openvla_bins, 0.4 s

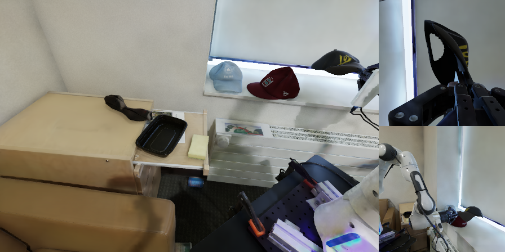R 712 -230 762, 0 -63 78, 11 -77 -62, 1. Camera 506, 7 -77 -64

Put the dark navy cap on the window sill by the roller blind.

143 128 168 122 136 136 1
